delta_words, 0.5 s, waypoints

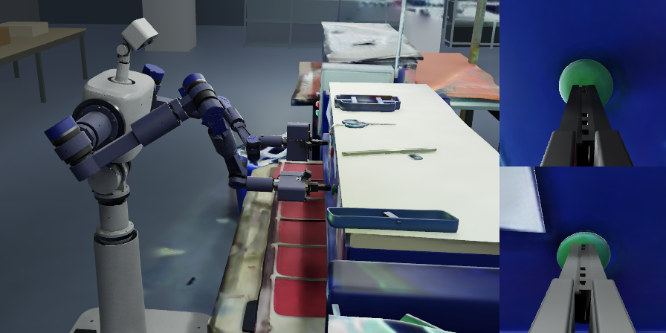R 239 689 1696, 99 0 -12, -12 1 -99, 0. L 293 698 2179, 99 0 -12, 0 100 0, 0. Base. Head -3 48. Camera 993, 0 34 94, 100 0 0

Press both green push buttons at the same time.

R right 8 down 1 near 1 tipaway 0 open 1 L right 9 near 2 tipaway 0 B500500501
